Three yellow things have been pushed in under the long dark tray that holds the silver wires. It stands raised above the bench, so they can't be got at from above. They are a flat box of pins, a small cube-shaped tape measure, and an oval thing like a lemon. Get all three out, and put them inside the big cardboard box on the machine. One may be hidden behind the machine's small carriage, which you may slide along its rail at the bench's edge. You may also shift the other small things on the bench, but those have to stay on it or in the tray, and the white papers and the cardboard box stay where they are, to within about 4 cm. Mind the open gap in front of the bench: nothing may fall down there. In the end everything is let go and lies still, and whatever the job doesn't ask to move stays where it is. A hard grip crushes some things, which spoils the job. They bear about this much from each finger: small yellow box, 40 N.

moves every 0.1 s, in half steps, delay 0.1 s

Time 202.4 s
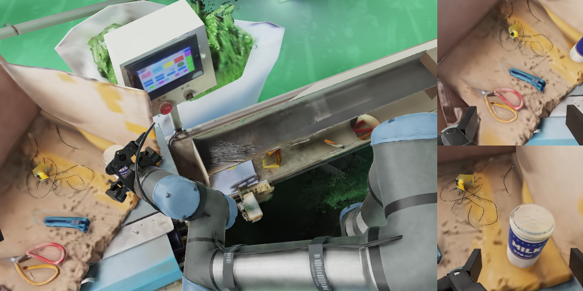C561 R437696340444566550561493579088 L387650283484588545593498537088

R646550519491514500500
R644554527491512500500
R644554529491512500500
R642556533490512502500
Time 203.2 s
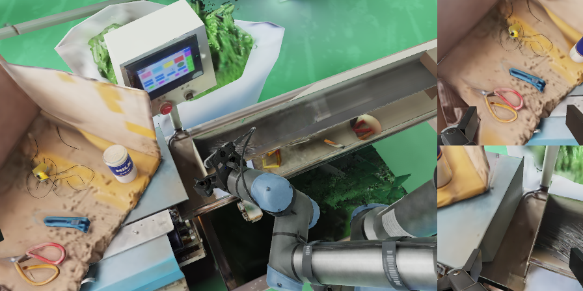C561 R490718350452572550573501568088 L387650283484588545593498537088

R637560535492512503500
R625558536494512504500
R614556535496510503500
R595552532499508502500
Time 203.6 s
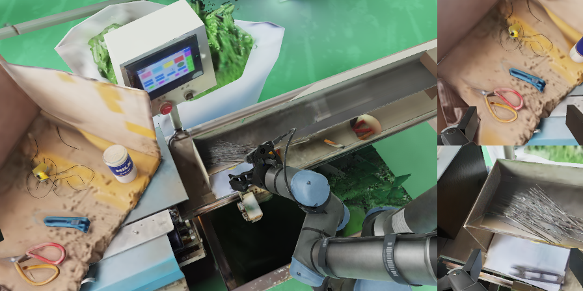C561 R515729357455574551578505562088 L387650283484588545593498537088

R585548532499506502500
R573544537503504504500
R567544541506502505500
R557544543510500507500
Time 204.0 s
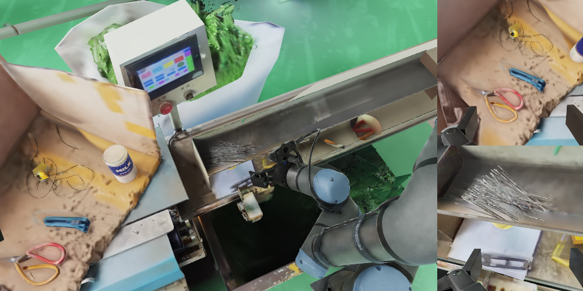C561 R530738363456572553580506559088 L387650283484588545593498537088

R551544542513498506500
R544544543516498508500
R544544543518498509500
R544546543522500510500
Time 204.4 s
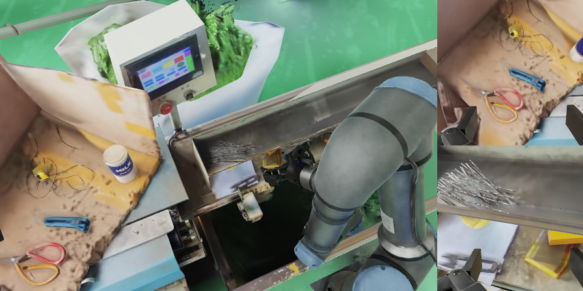C561 R540746371452566558579504560088 L387650283484588545593498537088

R543546545525500512500
R541550544528502511500
R539548543528502511500
R531536533522504509500
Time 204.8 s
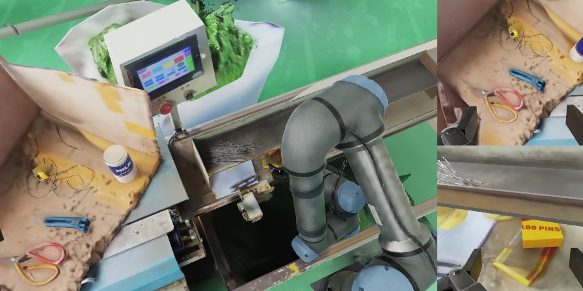C561 R548755379448552568580500561088 L387650283484588545593498537088

R524526525516502508500
R510510511507502503500
R505504504
hold
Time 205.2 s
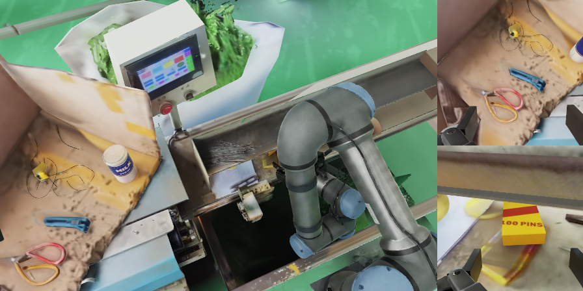C561 R551760383447543573581498559088 L387650283484588545593498537088

hold
hold
R491498514498500499500
R483500525496502498500
R472508544
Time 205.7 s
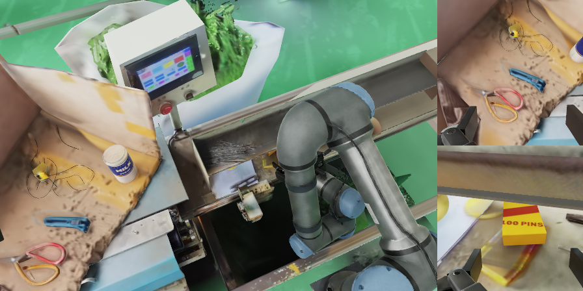C561 R551760384448544573581498559088 L387650283484588545593498537088

R465514554497502496500
R461518559502500501500
R461516554505500503500
R469514541508500506500
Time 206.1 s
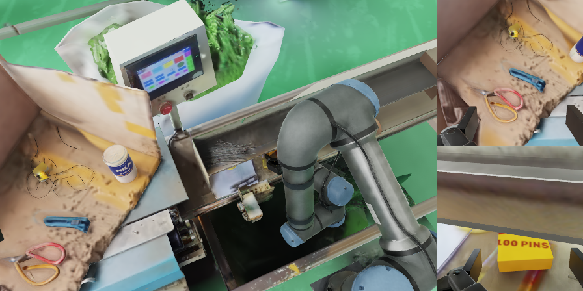C561 R544762394449545573581498558088 L387650283484588545593498537088

R478510532506500505500
R490504515505500504460
R495502506502500501460
R500500500500500500460
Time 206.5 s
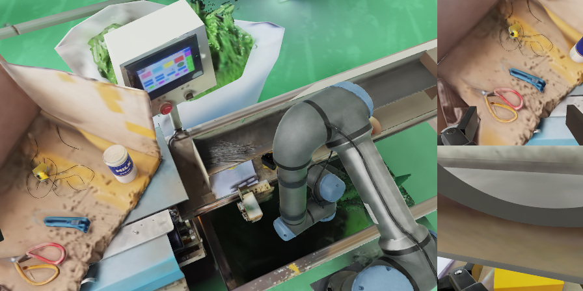C561 R541764399447541575581498558078 L387650283484588545593498537088

R500500500500500500460
R500498500500500500460
R500498500500500500460
R500500500500500500460
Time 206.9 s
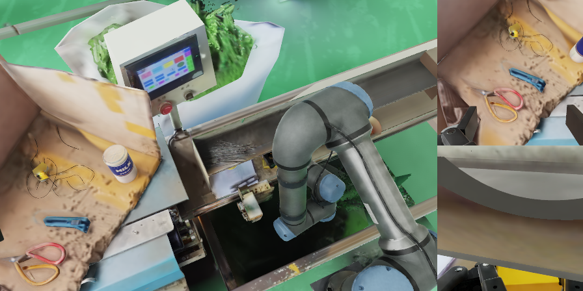C561 R541764399447541575581498558052 L387650283484588545593498537088

R500498500500500500460
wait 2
R503490495
R506478487
R519472465496506503490
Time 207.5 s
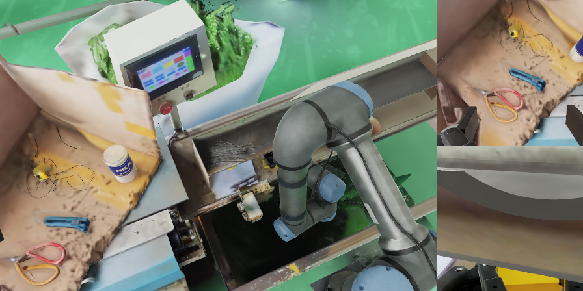C561 R541763398448541575581498558052 L387650283484588545593498537088

R528474447494512508490
R535474428481514502490
R535474423471512495490
R533462423462508486490
